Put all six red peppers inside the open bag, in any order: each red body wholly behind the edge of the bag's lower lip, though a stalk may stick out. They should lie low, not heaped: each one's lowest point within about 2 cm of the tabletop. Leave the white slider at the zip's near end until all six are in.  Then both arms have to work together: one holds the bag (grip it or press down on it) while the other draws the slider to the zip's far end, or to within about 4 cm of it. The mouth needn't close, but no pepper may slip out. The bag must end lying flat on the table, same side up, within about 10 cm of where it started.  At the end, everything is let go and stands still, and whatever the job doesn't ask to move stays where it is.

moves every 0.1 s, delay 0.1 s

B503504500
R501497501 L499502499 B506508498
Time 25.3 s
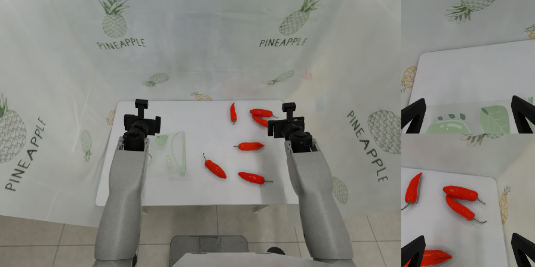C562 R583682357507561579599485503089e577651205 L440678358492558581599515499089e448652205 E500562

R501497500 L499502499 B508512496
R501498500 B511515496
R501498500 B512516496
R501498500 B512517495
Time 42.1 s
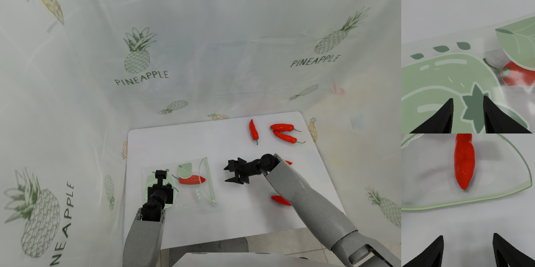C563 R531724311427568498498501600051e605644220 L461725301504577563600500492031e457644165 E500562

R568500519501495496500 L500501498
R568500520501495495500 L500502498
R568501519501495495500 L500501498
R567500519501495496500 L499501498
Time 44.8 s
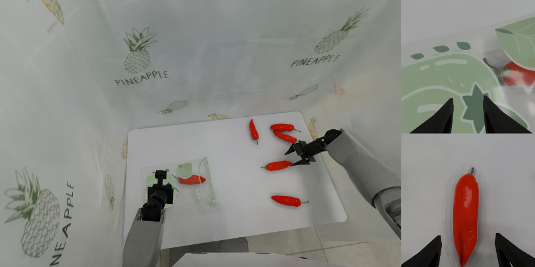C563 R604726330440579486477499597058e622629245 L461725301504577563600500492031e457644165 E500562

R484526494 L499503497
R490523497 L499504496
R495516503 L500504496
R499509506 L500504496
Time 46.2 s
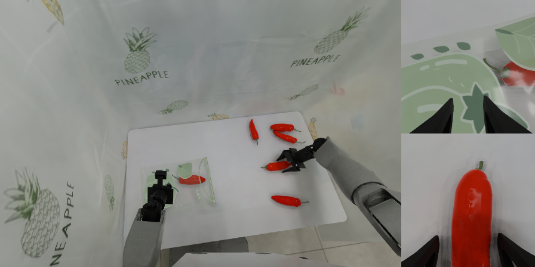C563 R599739327440578485477501597060e612631250 L461725301505577564600500492031e457643165 E500562

L499504496
L500504496
L499504496
L499504496
R500500500500501500460 L500504496
R500501500500500500460 L500504496
R500501500500500500460 L499504496
R500500501501500500466 L500504496
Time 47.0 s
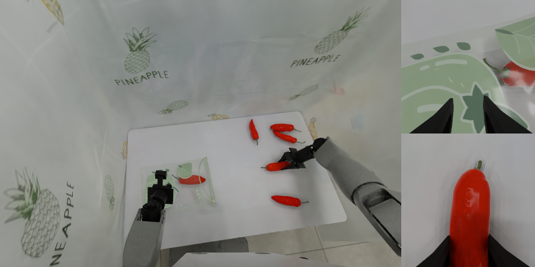C563 R599739327440579485477501597035e612631250 L461725301505577564600500492031e457643165 E500562

R500500499500500500466 L499504496
R500500500500500500466 L499504496
R496489499 L500504496
R492478498 L499504496
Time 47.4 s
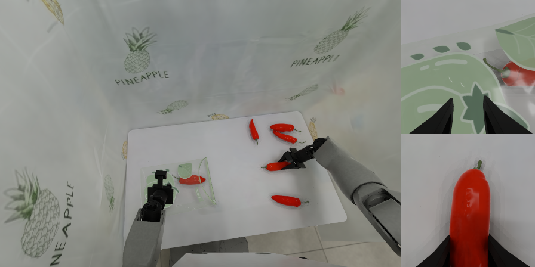C563 R598739327440579486477500597035e613632249 L461725301505577564600500492031e457643165 E500562

R482467493 L499503496
R476463487499501500490 L499503497
R456474482499501503490 L500503497
R441488478499501504490 L500503497
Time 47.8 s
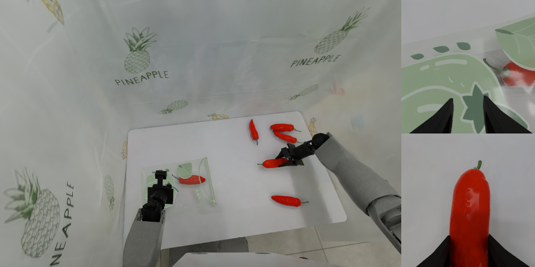C563 R590725326439578487479500598035e621632238 L461725301505577564600500492031e457643165 E500562

R430499476498501505490 L499503497
R425503474498501506490 L500503497
R425503477499502506490 L500503497
R428502479499502506490 L499503497
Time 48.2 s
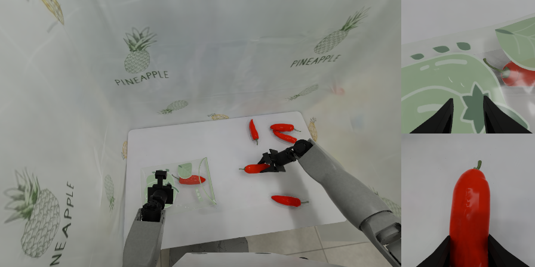C563 R564724318434574487482501598035e618637229 L461725301505577564600500492031e457643165 E500562

R437507482499502505490 L500503497
R444512484499501504490 L500503497
R461515489 L500503497
R474516494 L499503497
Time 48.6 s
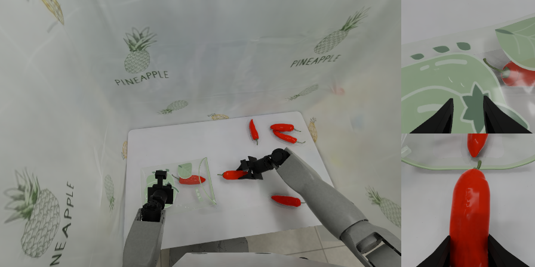C563 R540727311430570488483500599035e609642225 L461725301505577564600500492031e457643165 E500562

R490511498 L500503497
R499503501 L499503497
R502498504 L500503497
R502498503 L500503497
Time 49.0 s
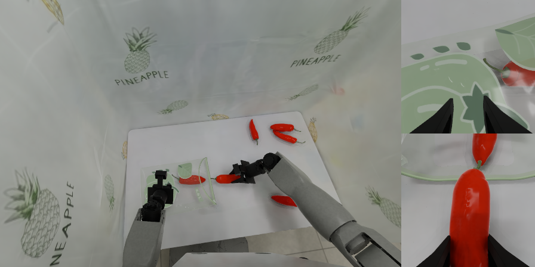C563 R535732309429570487484501599035e604644225 L461725301505577564600500492031e457643165 E500562

R501499501 L499503497
R501501500 L500503497
L500503497
L499503497
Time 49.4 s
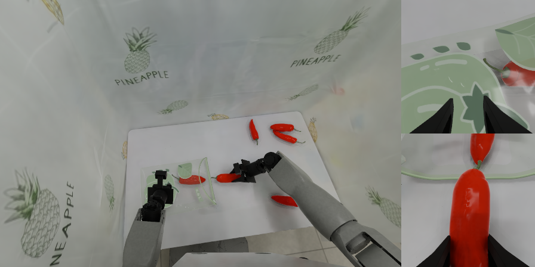C563 R536731310429570488484501599035e604644225 L461725301505577564600500492031e457643165 E500562

L499503497
L500503497
L500503497
L499503497
L500503497
R488502501 L500504496
R477504502 L499506495
R465505502 L499505495
R456505499 L499505495
R456503497 L500505495
